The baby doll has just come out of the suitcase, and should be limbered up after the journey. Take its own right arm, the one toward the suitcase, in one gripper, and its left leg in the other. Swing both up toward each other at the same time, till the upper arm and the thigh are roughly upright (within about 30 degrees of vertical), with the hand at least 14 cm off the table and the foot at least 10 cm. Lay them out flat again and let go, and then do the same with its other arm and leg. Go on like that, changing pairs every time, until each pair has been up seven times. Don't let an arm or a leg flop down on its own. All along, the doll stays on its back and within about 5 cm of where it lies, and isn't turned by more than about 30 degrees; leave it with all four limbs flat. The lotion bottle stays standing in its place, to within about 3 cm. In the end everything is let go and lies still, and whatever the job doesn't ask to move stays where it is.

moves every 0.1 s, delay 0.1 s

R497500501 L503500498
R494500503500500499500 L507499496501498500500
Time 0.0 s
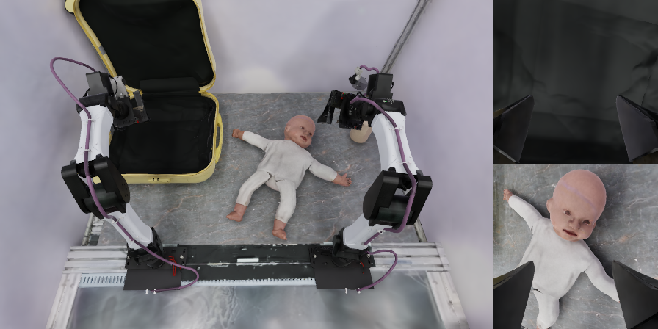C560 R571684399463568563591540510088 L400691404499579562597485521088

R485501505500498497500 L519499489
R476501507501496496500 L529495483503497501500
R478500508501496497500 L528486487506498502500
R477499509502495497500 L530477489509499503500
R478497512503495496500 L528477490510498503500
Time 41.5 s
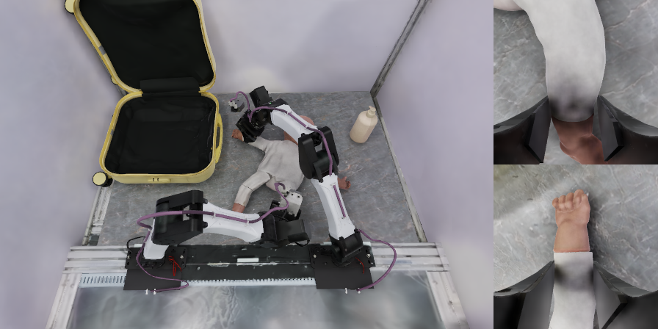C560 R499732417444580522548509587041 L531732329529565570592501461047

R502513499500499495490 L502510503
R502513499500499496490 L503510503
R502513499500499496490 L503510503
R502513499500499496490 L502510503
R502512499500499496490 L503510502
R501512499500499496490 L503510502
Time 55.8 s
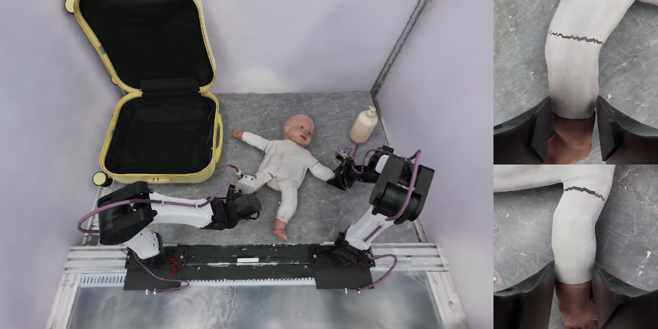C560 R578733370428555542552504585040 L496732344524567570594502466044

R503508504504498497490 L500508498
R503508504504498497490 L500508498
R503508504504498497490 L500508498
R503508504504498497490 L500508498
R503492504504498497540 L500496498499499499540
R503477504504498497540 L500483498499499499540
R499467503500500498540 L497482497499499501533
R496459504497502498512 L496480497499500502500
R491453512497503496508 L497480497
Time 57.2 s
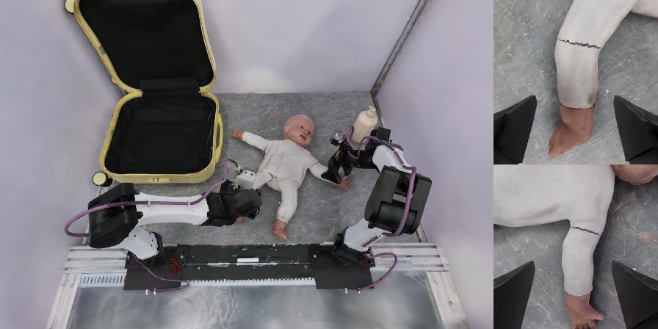C560 R570717374430561538553508584087 L495723343522568570594503467082

R482471525502504494500 L511482494
R481471528502505494500 L514483493501500499500
R484473527503504494500 L513484495
R477473530504503494500 L515489495
R477477532503504494500 L514495495501499502500
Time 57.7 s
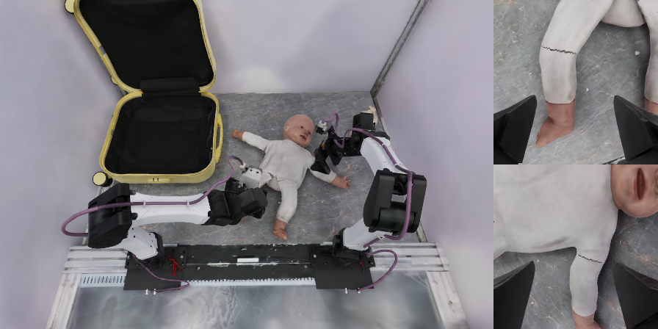C560 R560711379433566535553509585087 L501716341527566570594499465082

R475480533502504493500 L515497494501500503500
R469482535502503494500 L517497493
R469485536501503494500 L517497494502500502500
R468486536501503494500 L518497494
R466487536501503494500 L519499493502500502500
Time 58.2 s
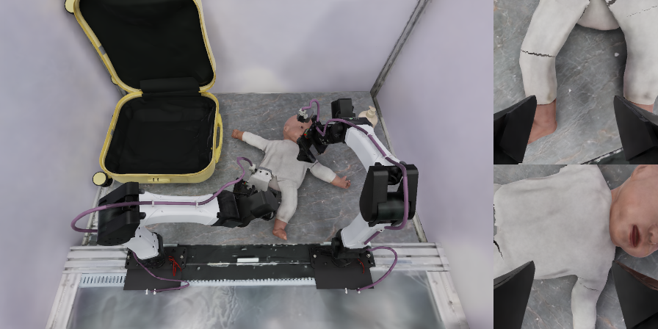C560 R547707388437571531552509585087 L509715339529566570593499463082

R465489534501502494500 L521499492502501502500
R470491528501502495500 L518499493
R470493528501502495500 L520499493502501502500
R469495528500502495500 L522500492502501502500
R475493526501502496500 L519500494
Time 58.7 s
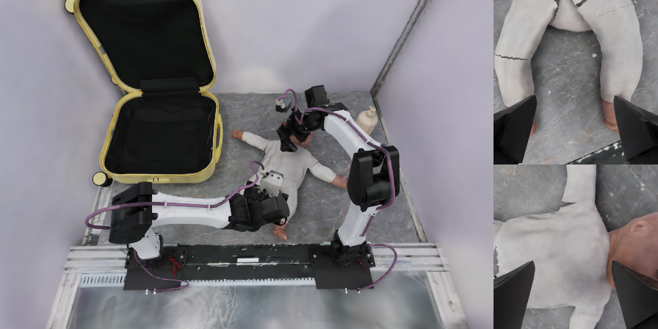C560 R531707398441576527551509586087 L519714335532565569591499459082

R472495526501502496500 L522502492502501502500
R472497525500502495500 L523503492503501501500
R467499529500502495500 L528505491503501500500
R464502529500501495500 L530509490503502500500
R467507525500501495500 L525514493
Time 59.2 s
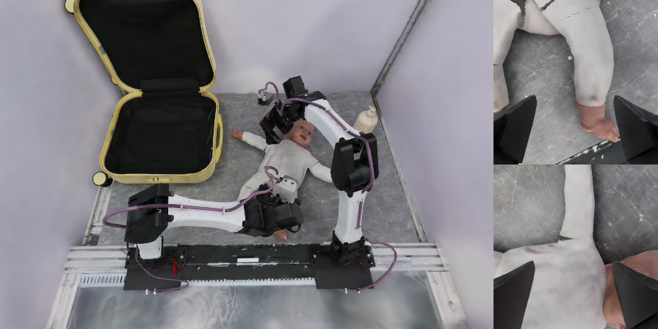C560 R520710405444580524550510586087 L527716332534565569590500456082

R470508524500502495500 L520518496502499498500
R471510525501502496500 L512520499502499497500
R470511527502502497500 L508520500502498497500
R471515527504501498500 L504520500
R472518527505501499500 L500523500
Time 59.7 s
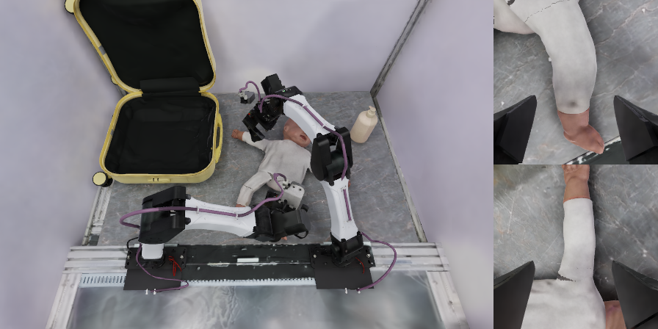C560 R507717413448583520550510586087 L532722331536563569590498456082

R477516524505501500500 L498522500
R481515522506501501500 L498520499501499502500
R485511519507501501500 L498518499
R486508518509501502500 L497517499
R487503519509501502500 L496516499
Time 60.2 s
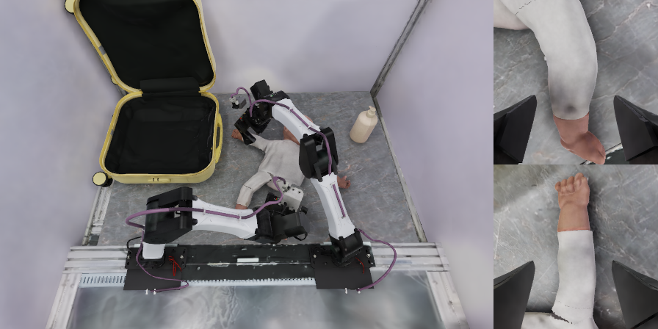C560 R502727416449584519550511586087 L532726331536563569590498456082

R490505514508501502500 L495516499501499503500
R494509510505501501500 L496515499501499503500
R496510508504501500500 L496515499501499503500
R496508507504501500500 L495514499501499503500
R496506508505501501500 L495513499
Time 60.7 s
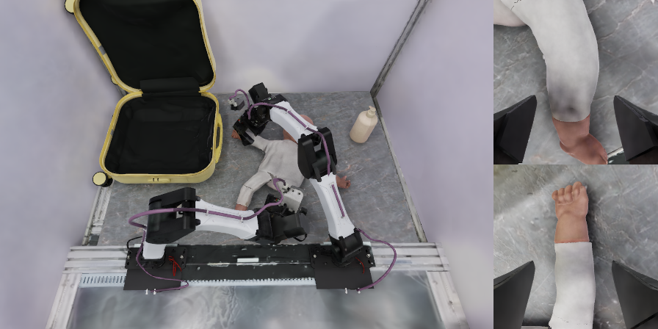C560 R500730417448583521550510586087 L532728331535564569590498456082

R497508505504501500500 L494513499501499503500
R498506504503501500500 L494514499501499503500
R497500506504501500500 L493514499501499503500
R496497508505500501500 L494513499501499503500
R496496508505500501500 L494512499501499503500
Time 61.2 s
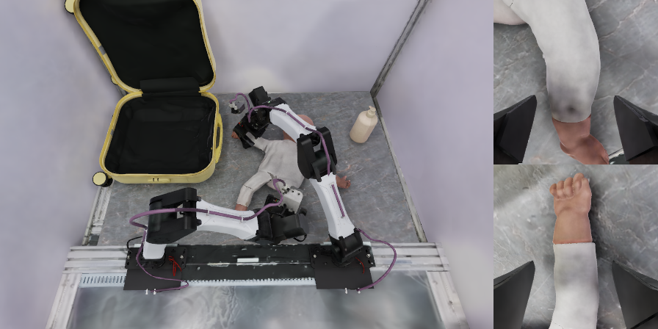C560 R501734416449584519550511586087 L532729331535564569590499456082

R496496508505500500500 L495511499501499503500
R496496507505500500500 L495511499501499503500
R496496507505500501500 L495510499501499503500
R496496507505500501500 L496506499
R497497506504500501500
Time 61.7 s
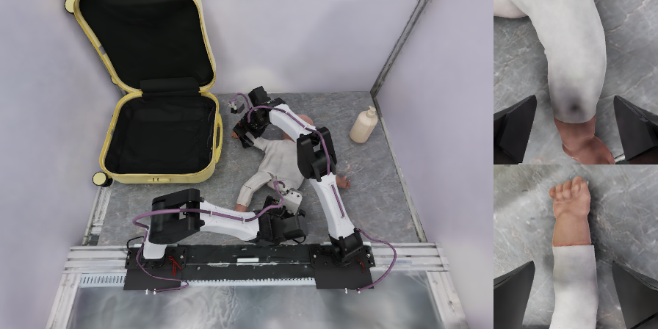C560 R500734416449584520550509586087 L531732331533564569590501456082

R499495505
R499495503
R500495501
R500496500
R500496499
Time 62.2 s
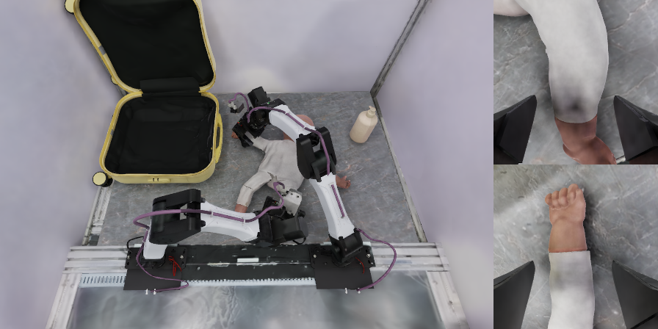C560 R500734418449583523550508586087 L531732331533564570590501457082

R501496499
R501496499
R500496499
R500494500
R500494501
R500494501
R500494501
R499495500
R500495500
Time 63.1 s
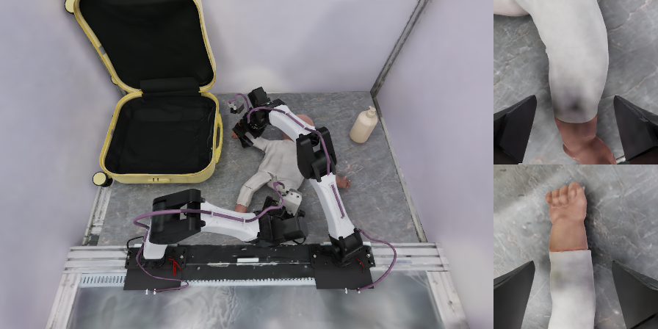C560 R500734417449583522550508586087 L531732331533564570590501457082

R500497500
hold
R500502499
R500503499
R500503499
R500504500499500499460 L501499500500500499460
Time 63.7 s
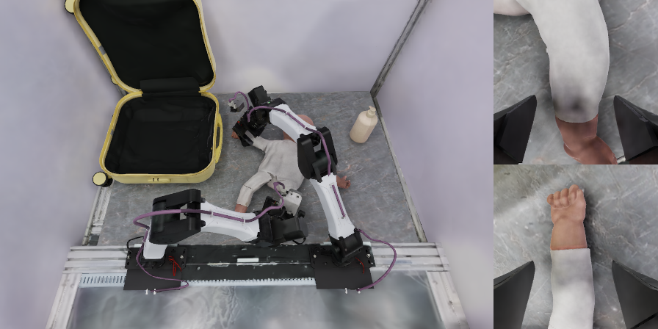C560 R500732418449583523550507586082 L530732331532564570590502457077

R500505499499500499460 L501499500500500499460
R494498506503500504460 L498501498498501501460
R488490512507499509478 L495503496495501503482
R486479515512499515482 L493501494492501505483
R484468517516498521486 L491498492489501506483
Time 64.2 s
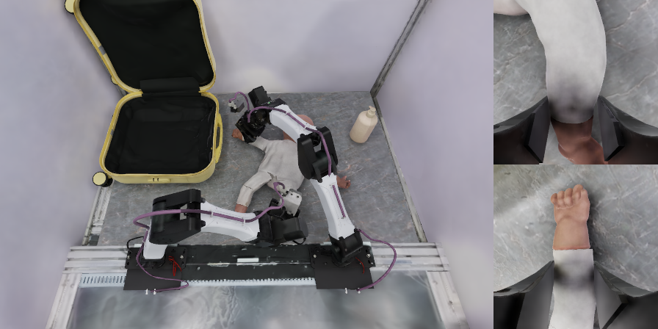C560 R500732417446580525550507587042 L530732331532565569590502457048

R486460516518498525486 L491495491486501507483
R487454515519498526486 L491492491485502507490
R490451513519499526490 L491489491485502506490
R493449511519499526490 L491486490485502506490
R496451509518499525490 L491484491486502506490
